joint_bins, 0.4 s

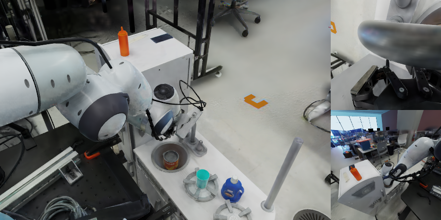R joints 16 101 11 -51 -10 173 -89, 669 307 55, 31 24 -92, -88 -30 -37, 45. Camera 190 -365 924, 40 62 -67, 84 -54 0

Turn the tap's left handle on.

128 127 127 126 130 129 127 131
